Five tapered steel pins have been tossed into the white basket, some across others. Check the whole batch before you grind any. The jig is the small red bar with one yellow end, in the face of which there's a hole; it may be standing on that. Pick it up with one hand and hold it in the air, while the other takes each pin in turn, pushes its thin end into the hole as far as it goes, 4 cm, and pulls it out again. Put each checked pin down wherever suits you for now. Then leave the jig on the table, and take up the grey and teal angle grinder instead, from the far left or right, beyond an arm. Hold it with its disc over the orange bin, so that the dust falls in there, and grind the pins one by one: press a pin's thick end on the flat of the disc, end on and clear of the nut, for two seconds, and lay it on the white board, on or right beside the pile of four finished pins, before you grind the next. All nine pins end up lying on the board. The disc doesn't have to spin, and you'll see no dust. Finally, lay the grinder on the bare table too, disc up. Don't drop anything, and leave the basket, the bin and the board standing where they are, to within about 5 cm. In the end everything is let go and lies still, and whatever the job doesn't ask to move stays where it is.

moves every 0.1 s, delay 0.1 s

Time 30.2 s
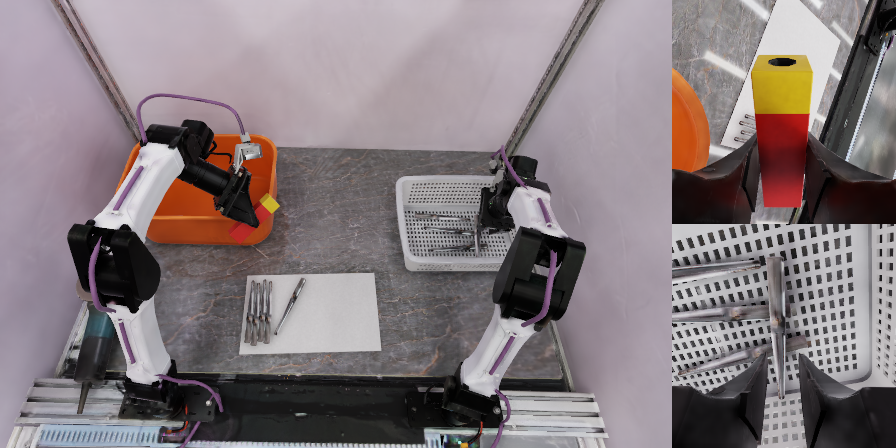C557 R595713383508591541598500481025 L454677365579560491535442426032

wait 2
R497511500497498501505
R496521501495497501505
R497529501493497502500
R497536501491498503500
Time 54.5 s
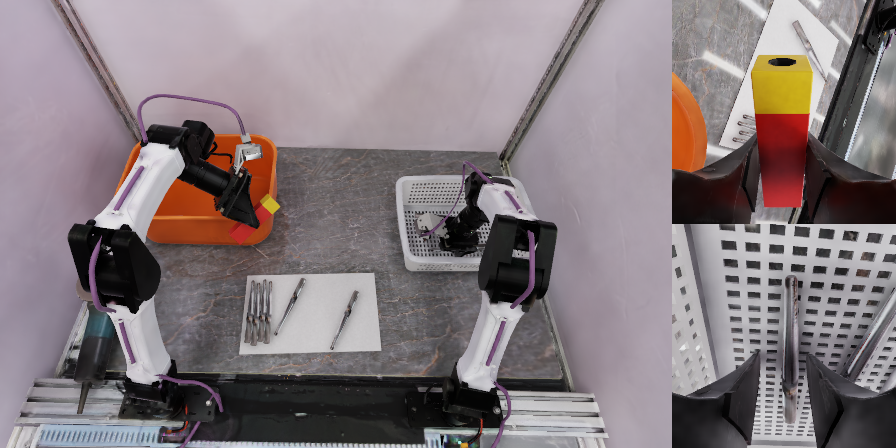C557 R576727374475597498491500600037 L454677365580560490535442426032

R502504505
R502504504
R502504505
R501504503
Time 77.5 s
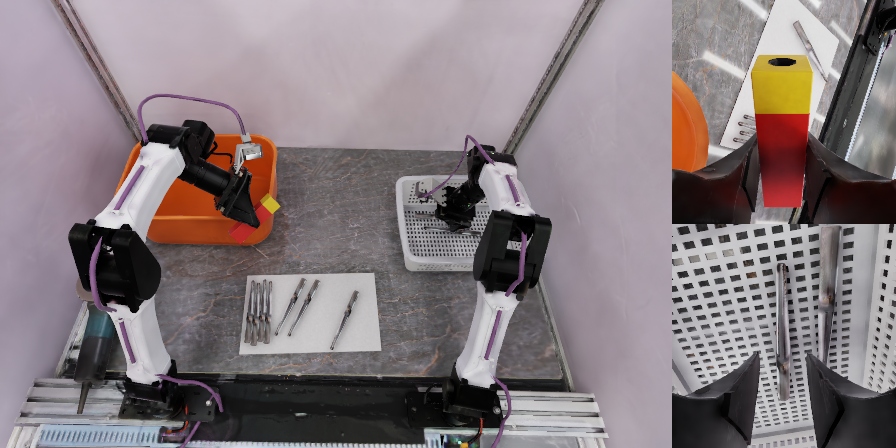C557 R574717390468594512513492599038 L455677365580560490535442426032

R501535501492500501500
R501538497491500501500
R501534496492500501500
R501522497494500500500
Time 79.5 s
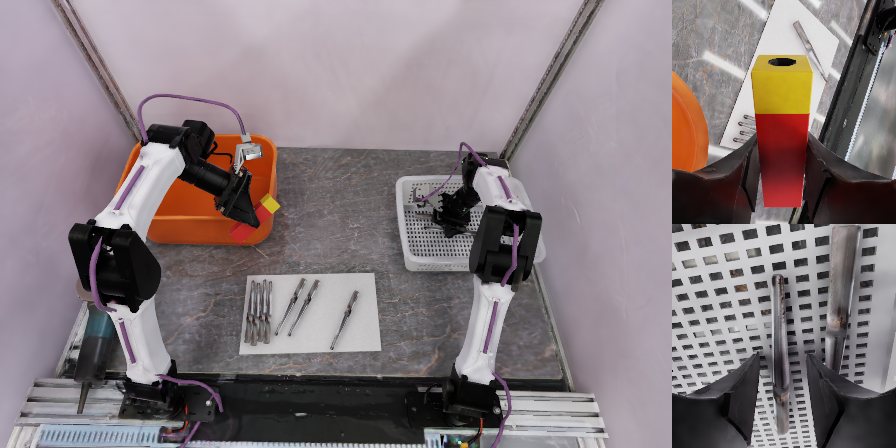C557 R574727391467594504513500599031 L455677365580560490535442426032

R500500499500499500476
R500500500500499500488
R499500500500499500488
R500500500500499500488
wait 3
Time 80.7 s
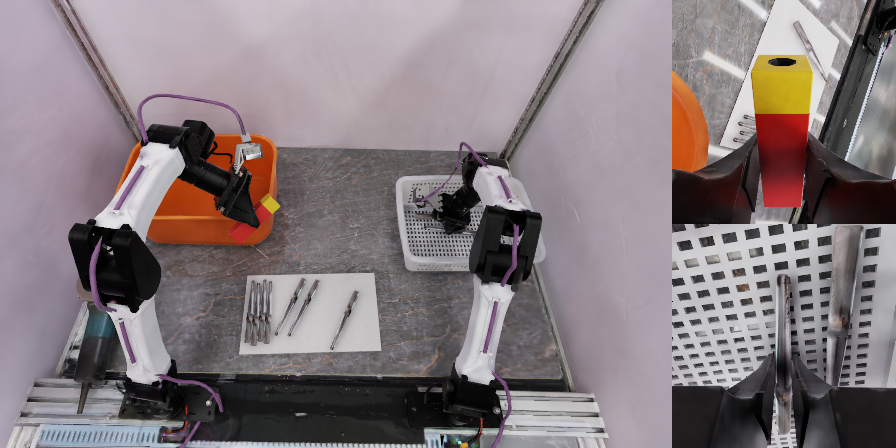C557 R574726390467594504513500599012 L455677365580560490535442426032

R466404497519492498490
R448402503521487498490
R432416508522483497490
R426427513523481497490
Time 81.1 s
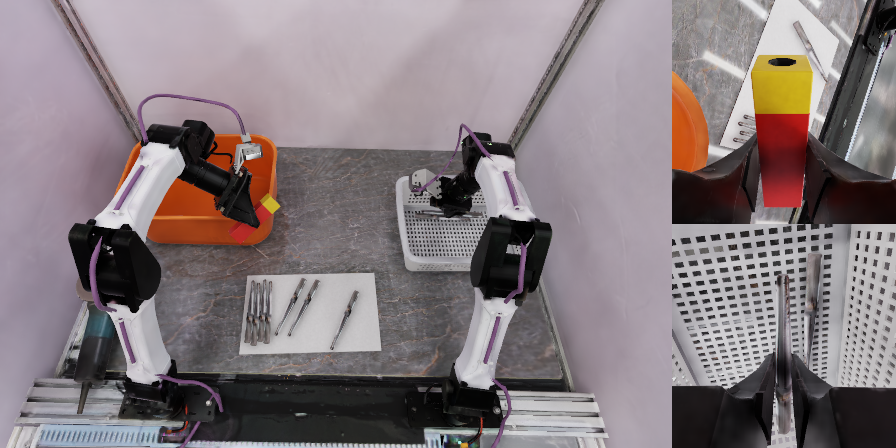C557 R565703390469594516505484599012 L455677365580560490535442426032

R426431515527480497490
R427426519532480497490
R425419523539480498490
R420414527544479499490
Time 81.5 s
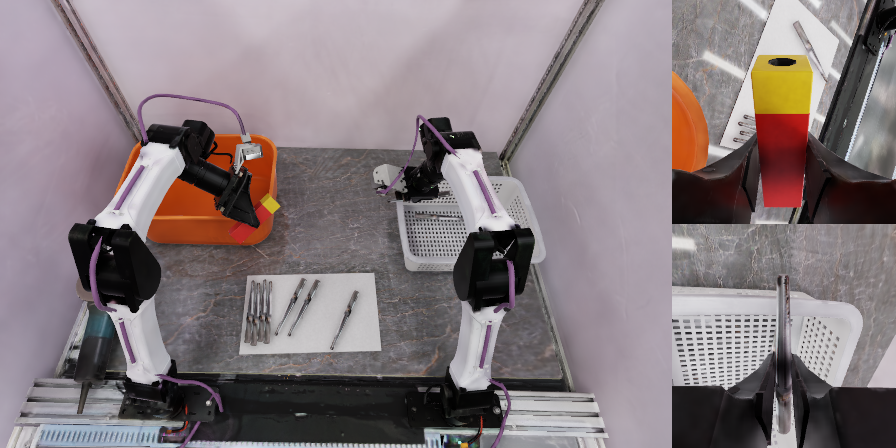C557 R541691392467592523482470594012 L455677365580560490535442426032

R416412526548480501490
R414414524550480502490
R414417518551482504490
R414416514553484506490
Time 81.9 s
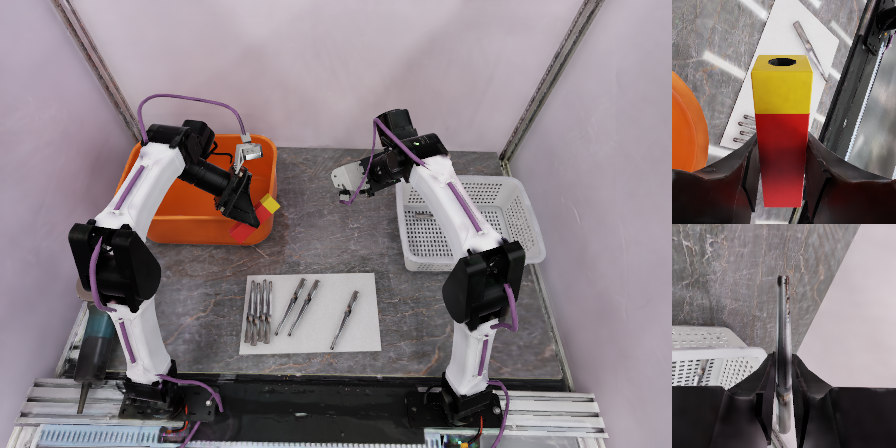C557 R515675396461581544461442571012 L455677365580560490535442426032

R419435498545484507490
R423449483538484507490
R439464475527486506490
R451473474519489505490
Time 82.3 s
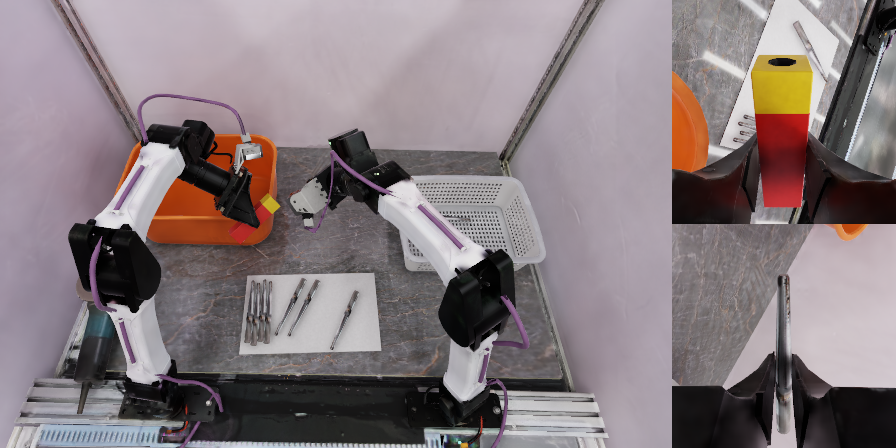C557 R490671391451568554447427544012 L455677365580560490535442426032

R465471482515492506490
R474469489513495507490
R481467494512497508490
R484467497512498508490
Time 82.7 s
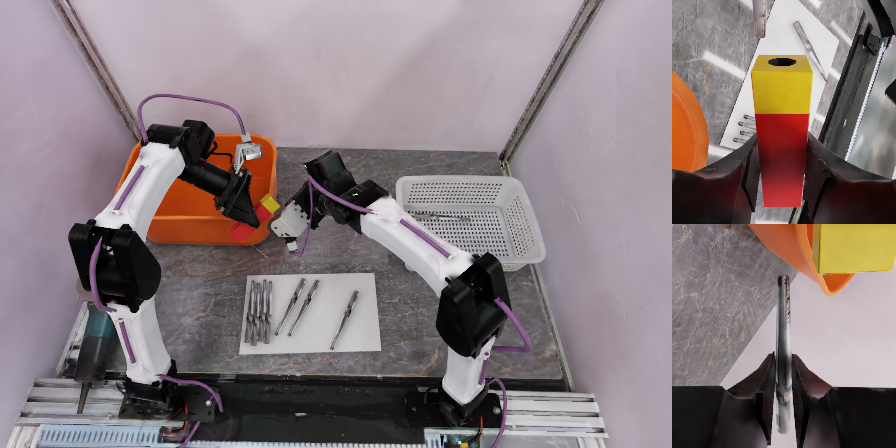C557 R479674384446568551441427536012 L455677365580560490535442426032

R488467500511499509490
R491468501511500509490
R493468503511500509490
R494468503511500508490
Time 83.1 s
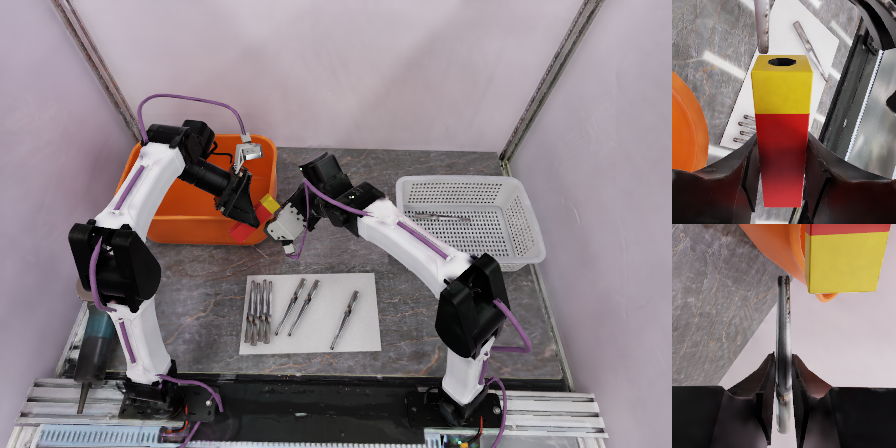C557 R477674382446567550441427534012 L455677365580560490535442426032

R494466503511500508490
R493466503511500509490
R494467503510500508490
R494470503509500508490
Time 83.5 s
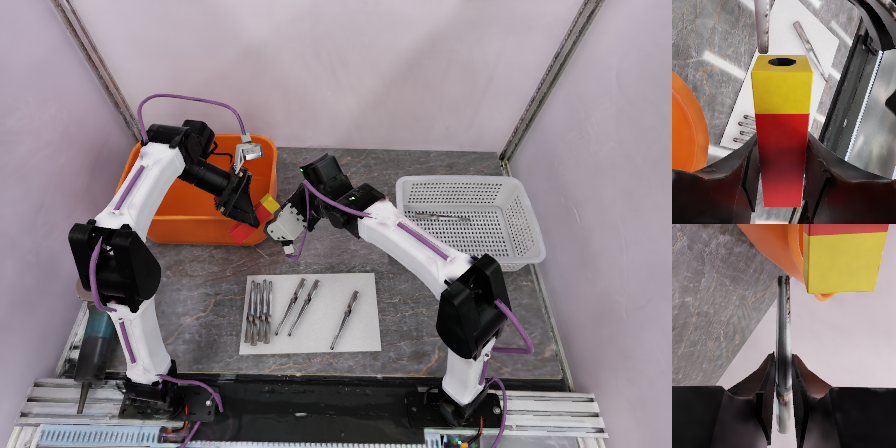C557 R477673382445566552442425533012 L455677365580560490535442426032

R495476504507500506490
R496486505505500504490
R497496504
R498502502
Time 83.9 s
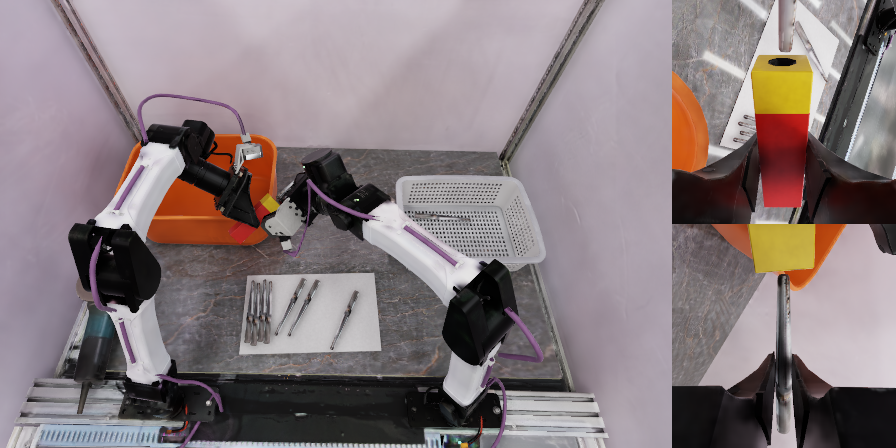C557 R476665383441558556446420527012 L455677365580560490535442426032

R499504501
R499505501
R500506500
R500506500
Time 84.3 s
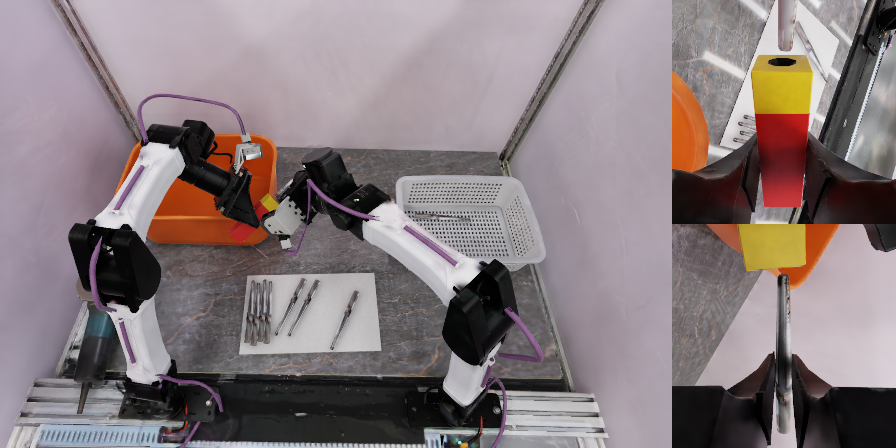C557 R475664383441557557447419526012 L455677365580560490535442426032

R500505500
R500505500
R500505500
R500505500
R500505500
R500506499
R500507498
R499507498
R497504497499499499490
R493501496
R491501495499498500490
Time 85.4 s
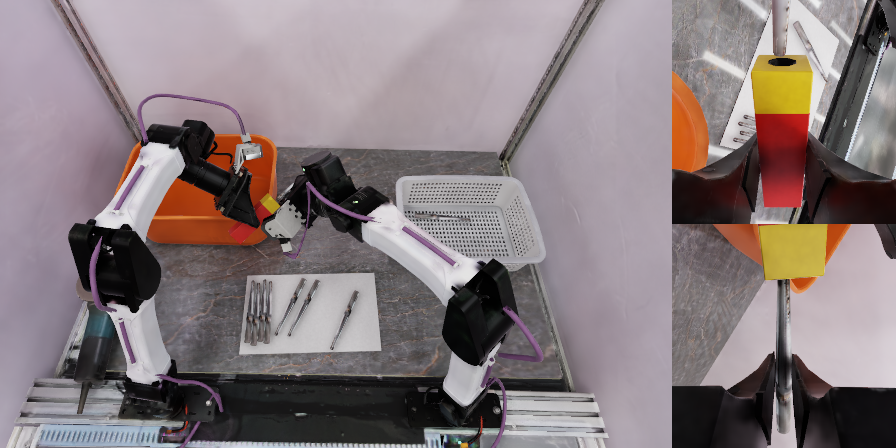C557 R475667382441559556446420527012 L455677365580560490535442426032

R493501496
R495501499
R496501499
R496501499
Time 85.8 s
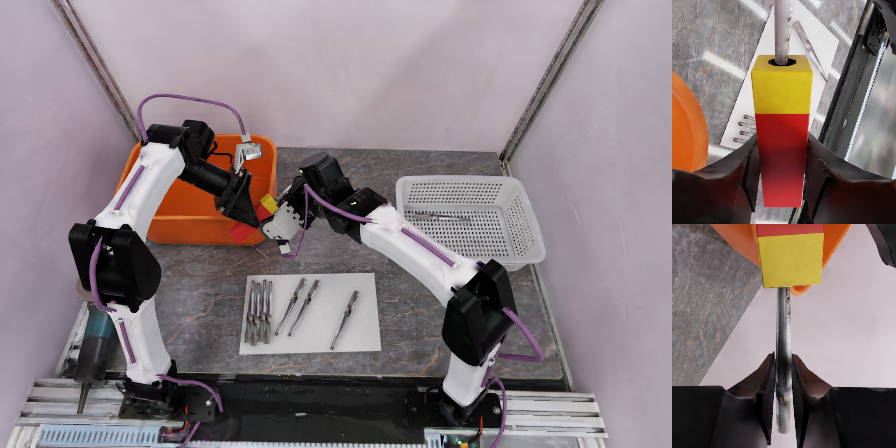C557 R474667382441559556445421526012 L454677365580560490535442426032

R496501499
R496501499
R496501499
R496501499
R497500499
R498500498
R499501498
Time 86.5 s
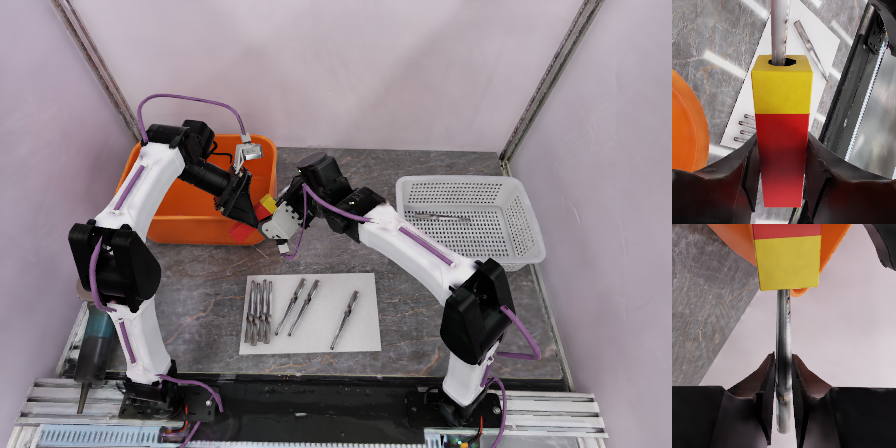C557 R473667382441559555445421526012 L454677365579560491535442426032

hold
R504498501
R504498502
R497501497500500500490
R491504493500498499490
R491503493
R492503494
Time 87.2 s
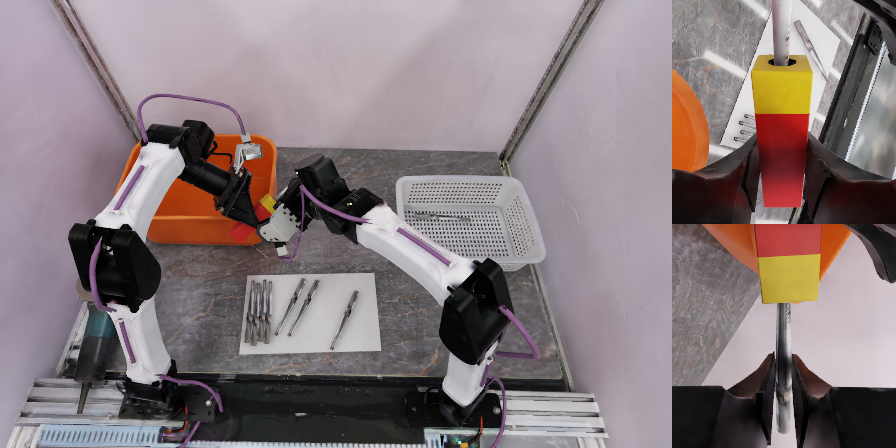C557 R472668380440560554444421526012 L454677365579560491535442426032

R496502498
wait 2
R494504496500499500490
R488506492499497499490
R485507490499497499490
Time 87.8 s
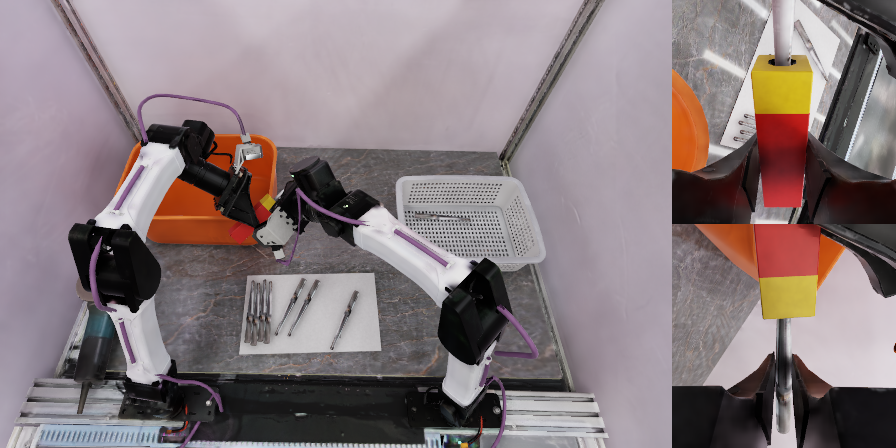C557 R470668379439560552444421525012 L454677365579560490535442426032

R484508489499496499490
R491505493
R496503498
R498502499
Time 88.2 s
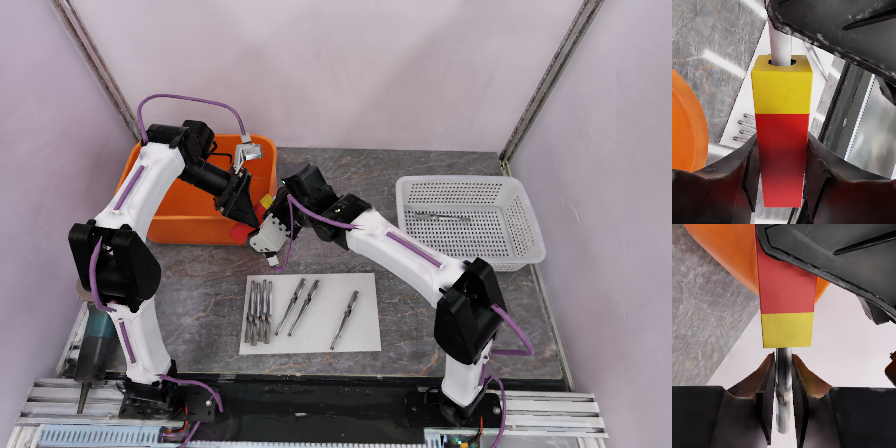C557 R466670376438561550442422524012 L454677365579560490535442427032

R498502499
R498502499
R498502499
R498502499
R498502499
R498502499
R498502499
R498502499
R498502499
R499502499
R509498506500503500490
R520494514501505501490
R530490521502508501490
R540485527502510502490
R549484530501511502490
R556485530501511500490 L500500498
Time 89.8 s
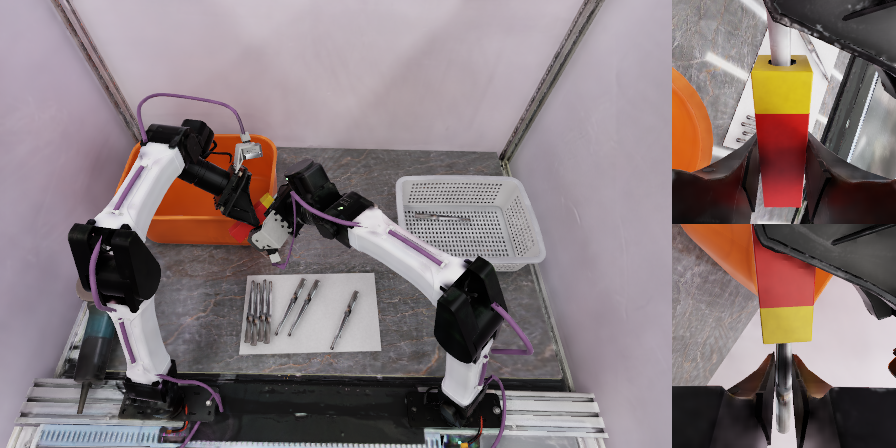C557 R468669379437559550445420525012 L454677366580560492535443425032

R558486527500511497490 L499500496
R556488521499510495490 L499500496
R542504496495504490490 L499501496
R526511475493498489490 L498502498
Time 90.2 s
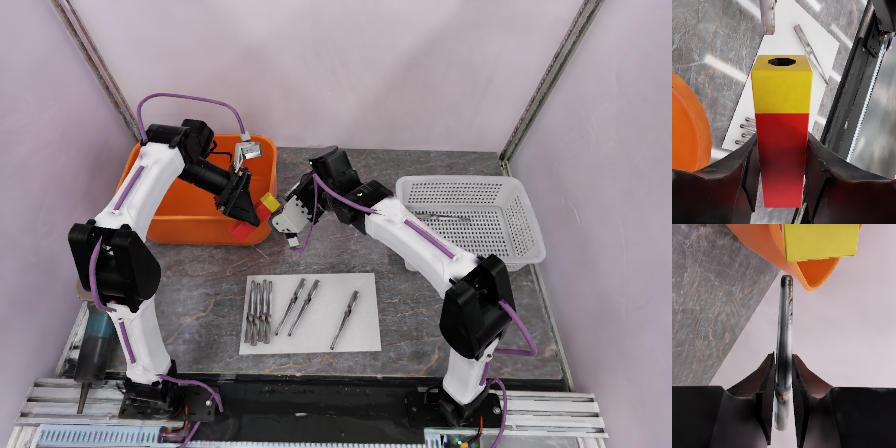C557 R480671386443563553445423532013 L455677366580559491534442426032

R513522452489492487490 L498502499
R507533434485488486490 L498502500
R507542422481485485490 L498502500
R509546420478485485490 L498502501
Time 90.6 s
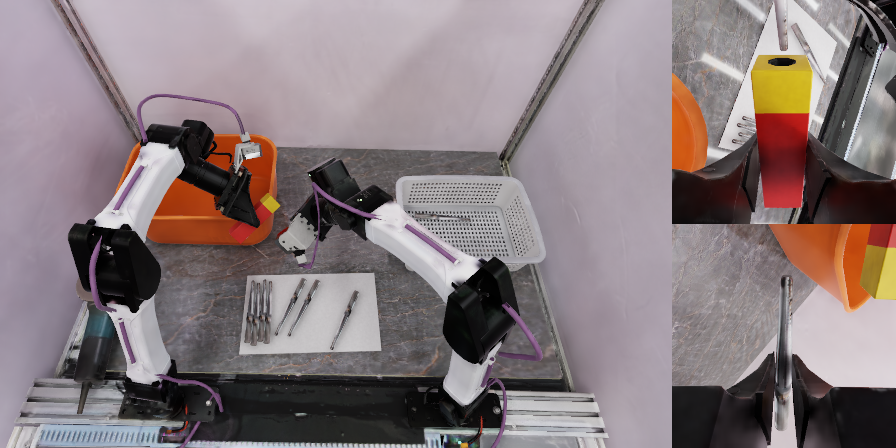C557 R482681374448576540433435537013 L455677365580559491534441427032

R513547420476485484490 L498502501
R516546420474486484490 L498502501
R518544417471486484490 L498502501
R520545414469487483490 L499502501
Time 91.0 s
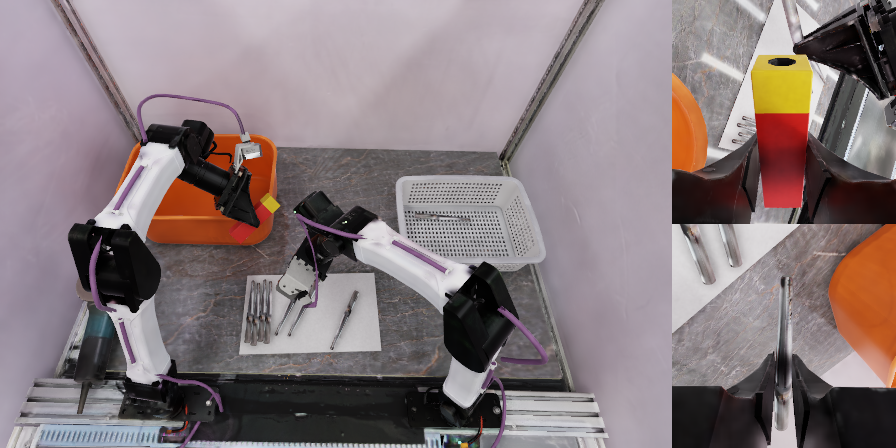C557 R480696352456589512419455538013 L455677365580559491534441427032

R518545424471489483490 L499502500
R516547434473491482490 L499502500
R516552454477495481490 L498502501
R517553470481499481490 L498502501
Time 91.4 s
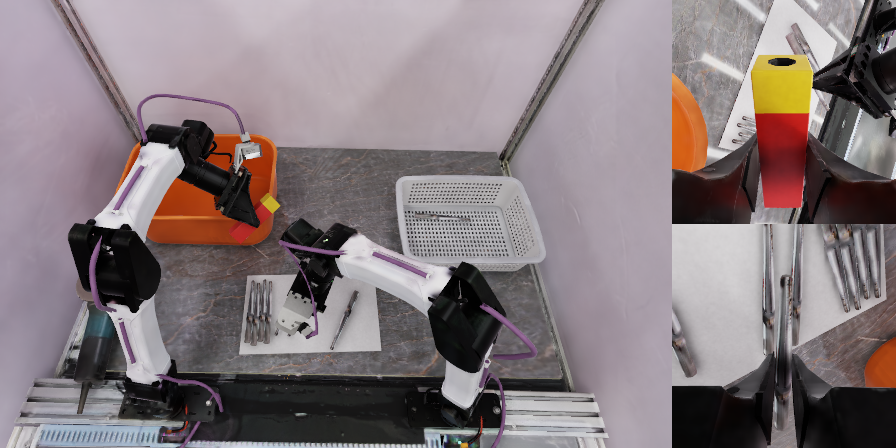C557 R480708332469594486410475535013 L455677365580559491534441427032

R518543482485501484490 L499502501
R516531489489502488490 L499501500
R514512492493502492490
R511500493495502495490
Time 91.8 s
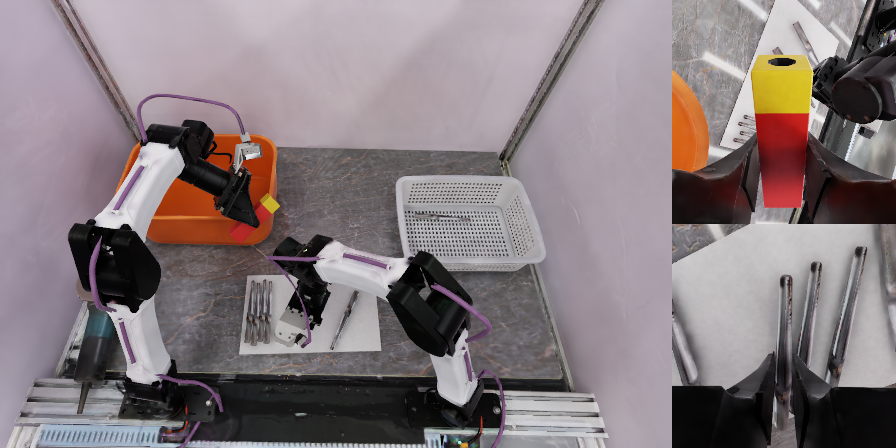C557 R481724328482595474407492535013 L454677365580560491535442426032

R510494494496502497490
R511494494496502497490
R512495494496502497490
R512495493496502496490
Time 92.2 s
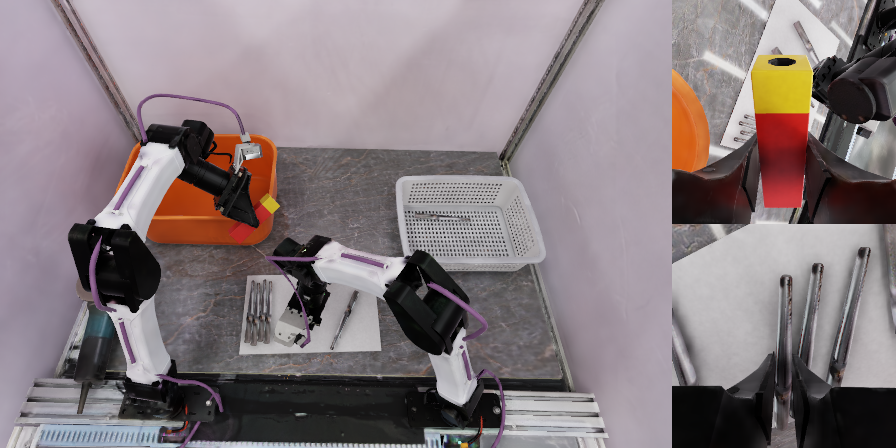C557 R481724328482595473407492535013 L454677365580560491535442426032

R511495494496502497490
R510495495497502497490
R507495497498502499490
R503495499
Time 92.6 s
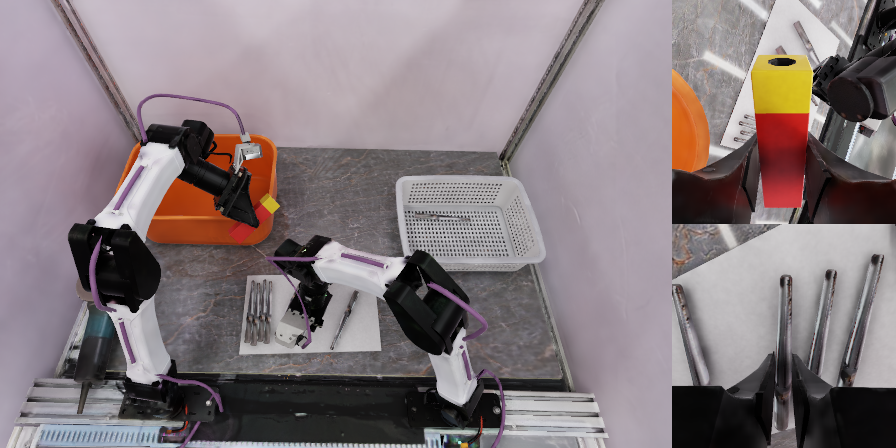C557 R483724326485594470407496536013 L454677365580560491535442426032

R501495501
R500496502
R500496502
R500497502
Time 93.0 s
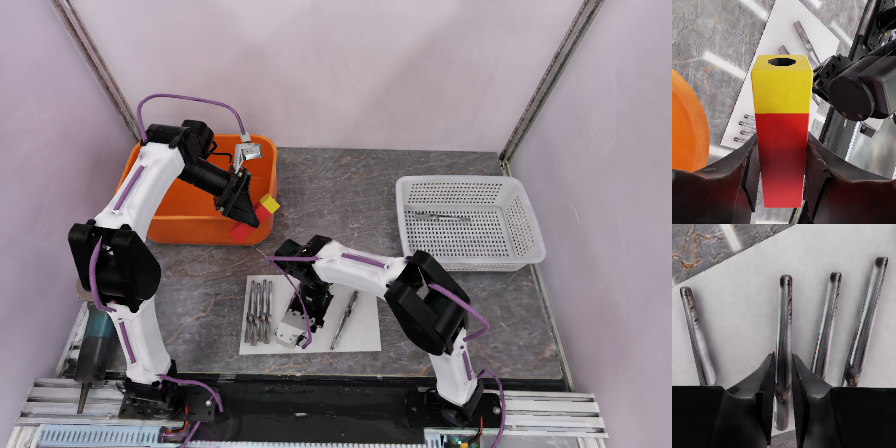C557 R484723325485594470407497536013 L454677365580560491535442426032

R500499502
hold
R500502500
R500502500
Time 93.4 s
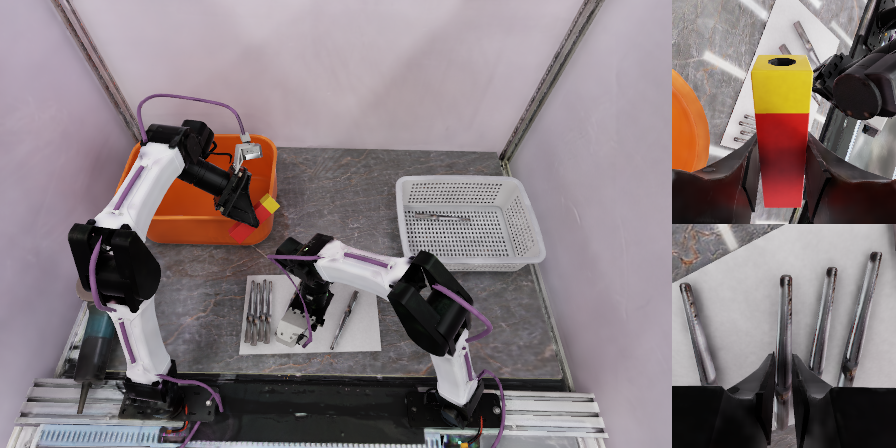C557 R484722326484594470407496537013 L454677365580560491535442426032

R500502500
R500502500
R500502500
R500502500
R500502500
R500502500
R500508500499500498490
R500513500498500497490
R500516500498500496490
R500519500497500496490
R499516500498500496490
R498511501
R498507502
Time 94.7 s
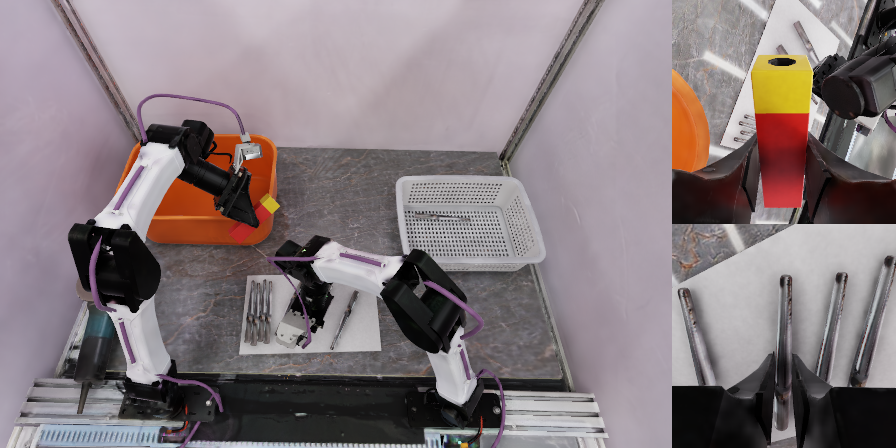C557 R484726325487594468407499537013 L454677365580560491535442426032

R498506502
R498506502500499499514
R498506502500499499513
R499505501500499499512
R500503500
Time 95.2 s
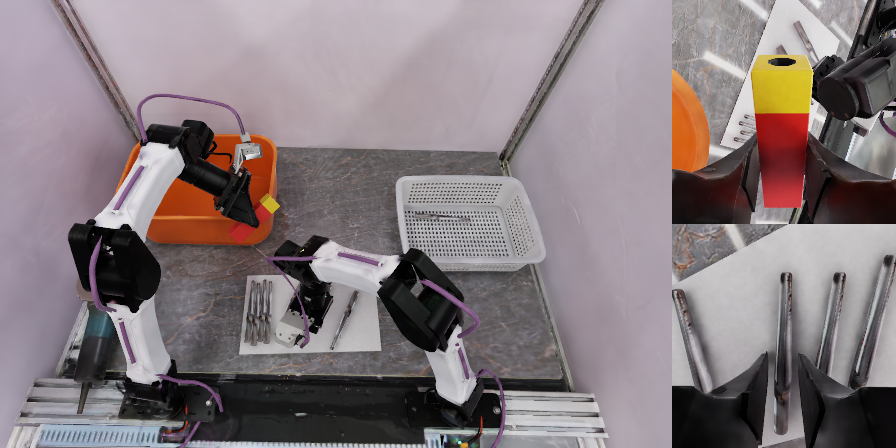C557 R484727326487594468407500538024 L454677365580560491535442426032

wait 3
R501491501502500502500
R501481501504500504500
R511464514507514504500
R520449526511528505500
R533445540511545503500
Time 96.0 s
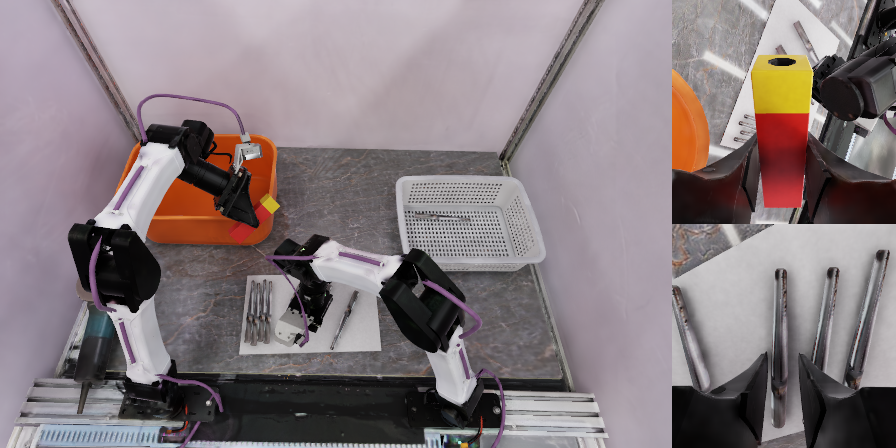C557 R484723328484594471409497541025 L454677365580560491535442426032

R544452548508557501500
R549464547504563499500
R550472543501565499500
R548471539501566500500
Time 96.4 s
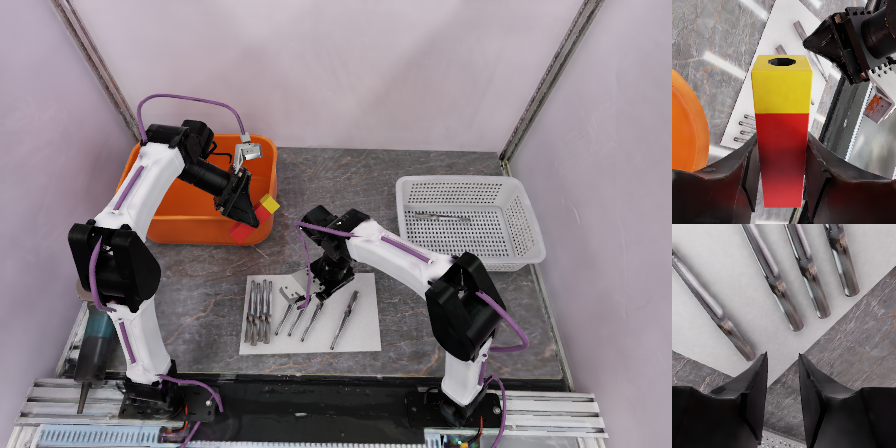C557 R496710342473596490440491579025 L454677365580560491535442426032

R545467537502566502500
R543464536503567504500
R542464535504567506500
R542467532504567507500
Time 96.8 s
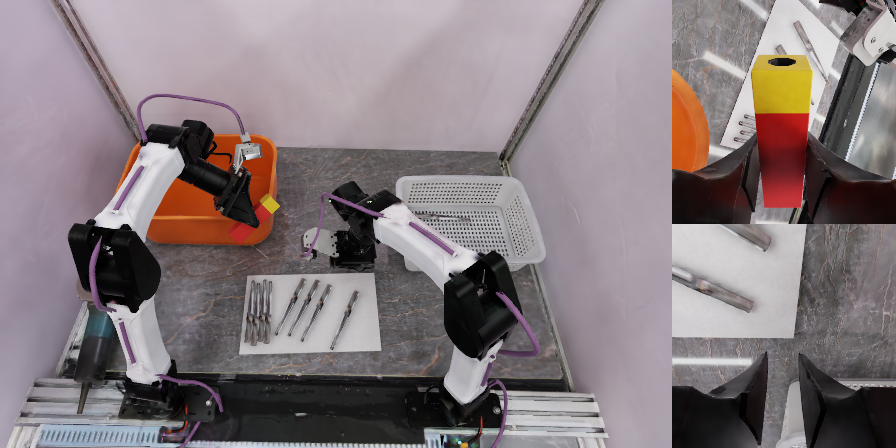C557 R511704353475597506497493600025 L454677365580560491535442426032

R541468530504567507500
R540470530505567508500
R539471529505568509500
R539475528506568509500
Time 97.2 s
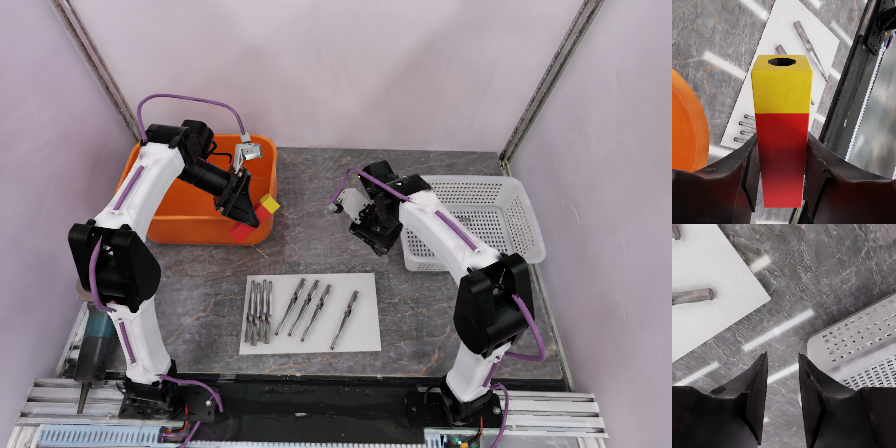C557 R524699361481596521557493582025 L454677365580560491535442426032

R538476528506568509500
R537479529507568510500
R538482531507568510500
R539490531507568509500
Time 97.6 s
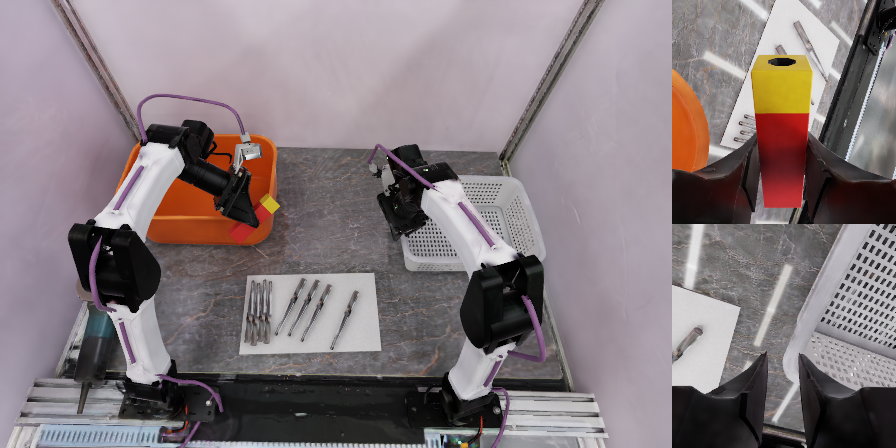C557 R536694368491594533594497533025 L454677365580560491535442426032

R540495532506568509500
R541500532507568508500
R543502533508568508500
R546504534509569507500
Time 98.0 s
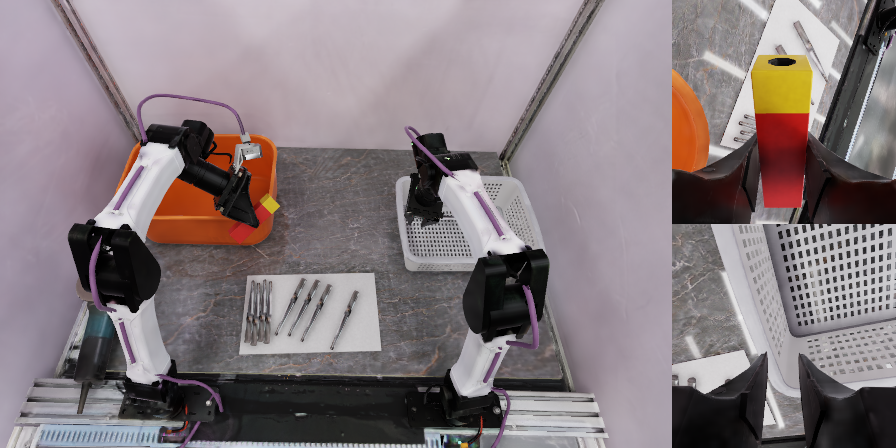C557 R547693377506593537596505471025 L454677365580560491535442426032

R548506535510569506500
R550511535511569504505
R553515534512568503505
R554520532513567501500
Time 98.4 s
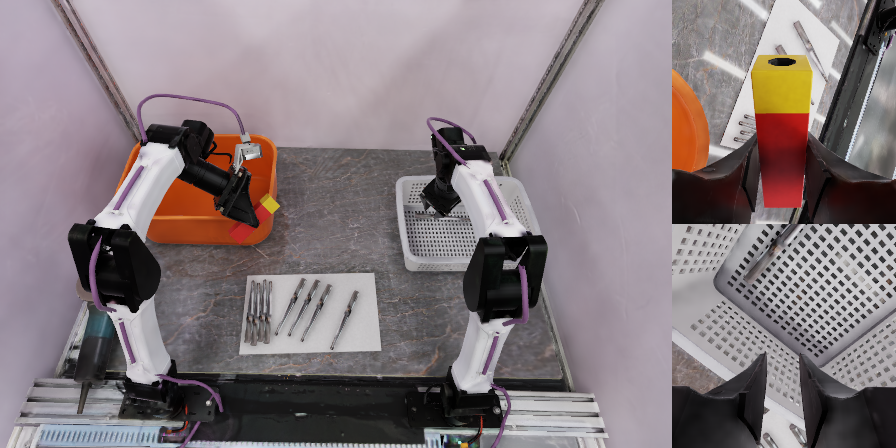C557 R560697387523592532560513421027 L454677365580560491535442426032

R556523532513566500500
R547529528510554499500
R538535525506542498500
R525532514502526498500
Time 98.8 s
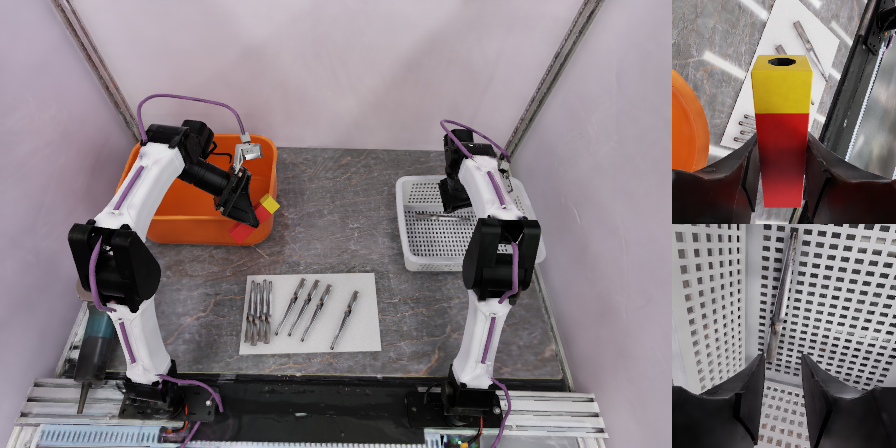C557 R574708396536591521508520402029 L454677365580560491535442426032

R516525509500516497500
R511510504500509496500
R511498504502506496500
R511493503503504495500
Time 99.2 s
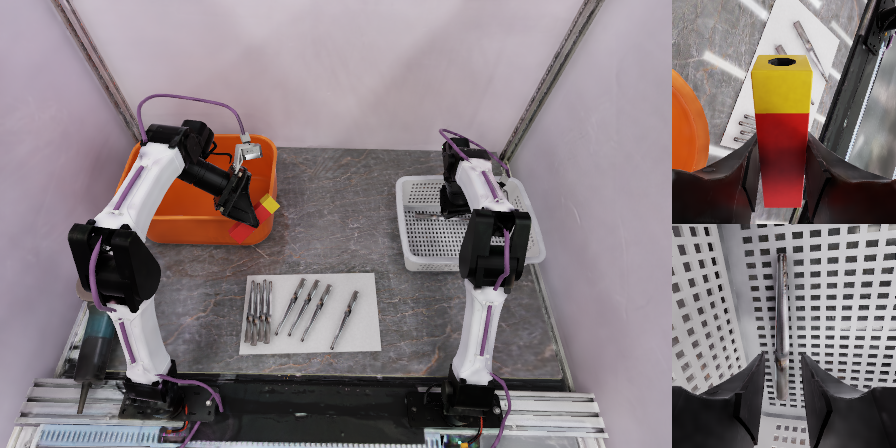C557 R576717399538592514493518402029 L454677365580560491535442426032

R510494501502504495500
R510494500502504495500
R510494499501503496500
R508495500501503496500
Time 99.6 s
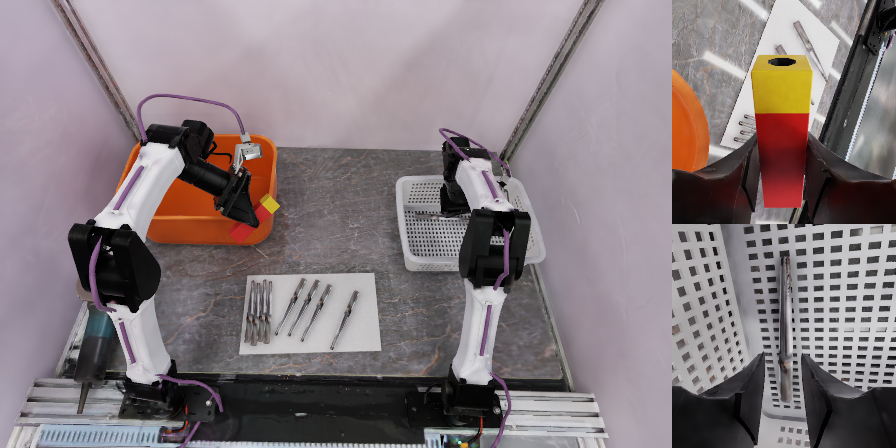C557 R577717399539591514492519402029 L454677365580560491535442426032

R506495500501502497500
R504495501
R502496500
R501496500
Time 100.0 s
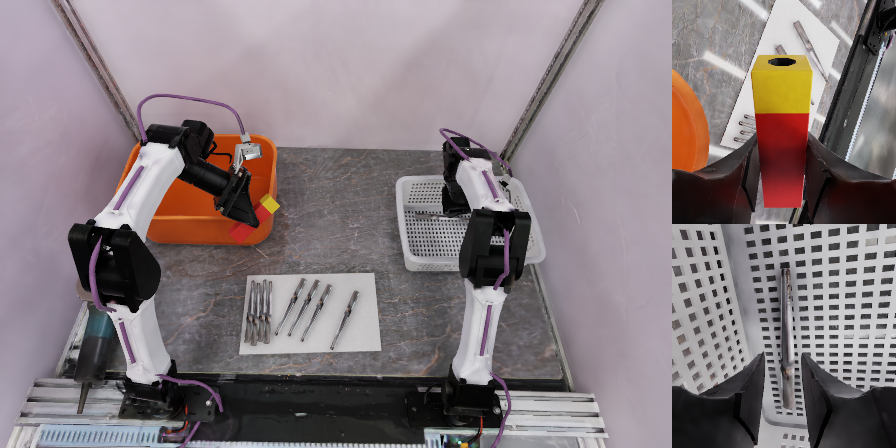C557 R579717399542590514491519402029 L454677365580560491535442426032

R500497500
R499497501
R499497501
R499497501
R499497500
R499497500
R499497500
R499497500
R499498500
R499498500
R497507501499499501500
R496517501497499501500
R496525502495499501500
R496533503494499501500
R496537503493499501500
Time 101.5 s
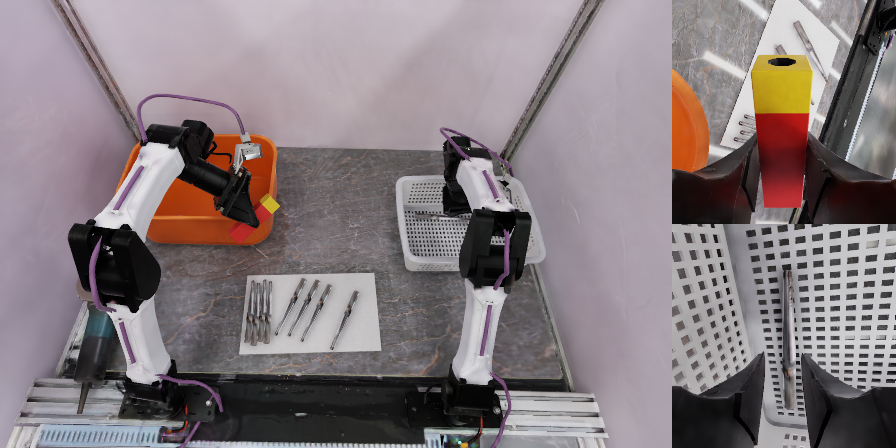C557 R579716400543589514490520403029 L454677365580560491535442426032

R496540499492499501500
R496534498493499501500
R497525498495499501500
R497520499496499501500
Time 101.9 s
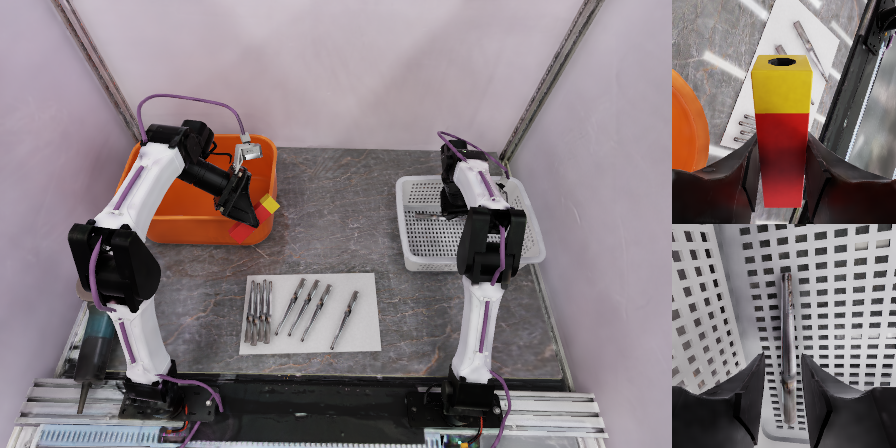C557 R579722401542590511490517402029 L454677365580560491535442426032

R497520499496499501500
R496520499496499501500
R496520499496499501500
R497519498496499501500
R498514498497499501500
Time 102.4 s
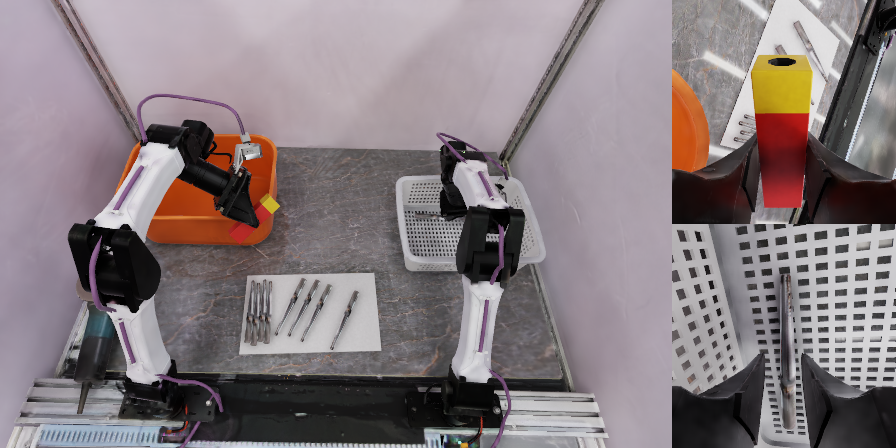C557 R579724400542590510490515402029 L454677365580560491535442426032

R498506500
hold
hold
hold
R499500500500499500471
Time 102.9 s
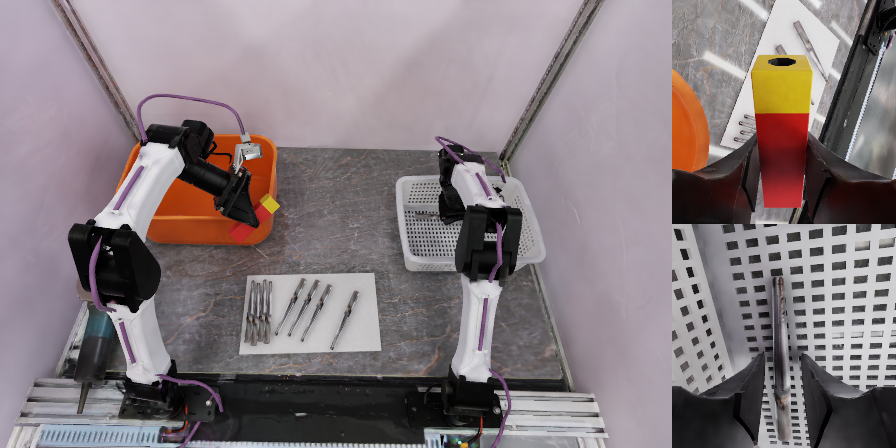C557 R579727400542590508490513401029 L454677365580560491535442426032

R499500500500500500471
R499500500500500500482
R500500499500500500488
R500500500500500500488
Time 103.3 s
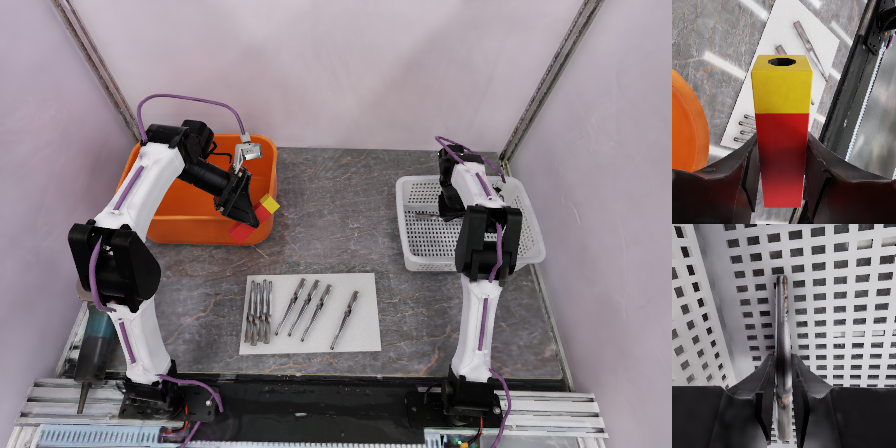C557 R579727400542591508491513401013 L454677365580560491535442426032

R500500500500500500488
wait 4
R500484500503500500490
R500469500507500499490
R496441506512484494490
R492415513518468489490
R488410515516453484490
R484417516513445480490
R480443511505442476490
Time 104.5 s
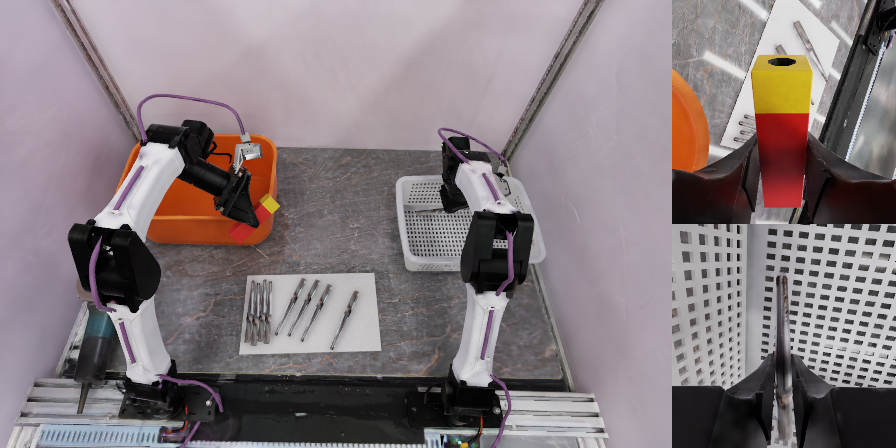C557 R577711400542587527519520404013 L454677365580560491535442426032

R478468504497441473490
R474478503494441472490
R471474504495441472490
R467463508499440474490
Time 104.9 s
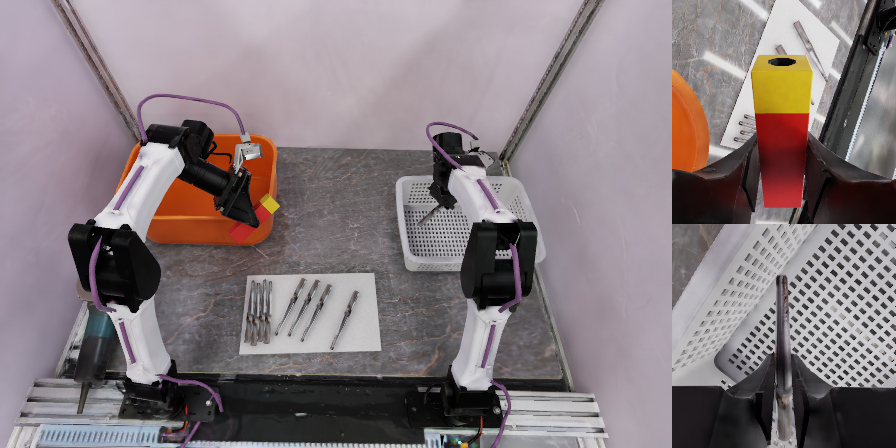C557 R569706399538582543570505429013 L454677365580560491535442426032

R464455510501440474490
R461453511503440474490
R458455511504440474490
R454457509505440474490
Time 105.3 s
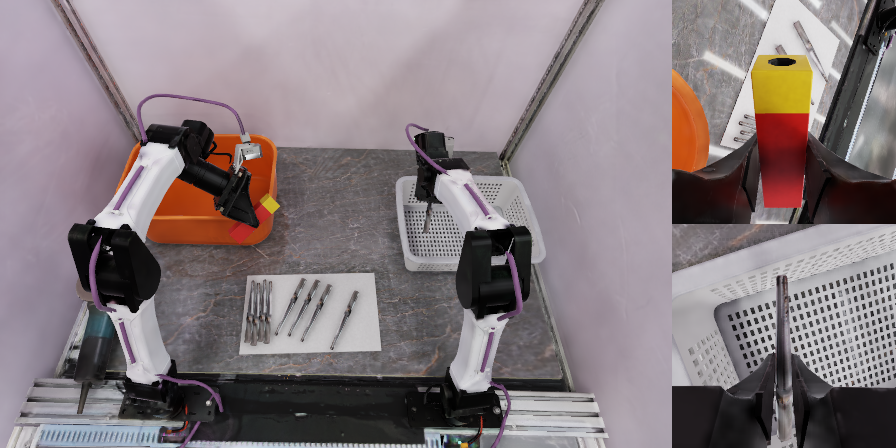C557 R558701399526579556596482480013 L454677365580560491535442426032

R452457509506439474490
R448454508509440474490
R445452508511439475490
R441450506514440476490
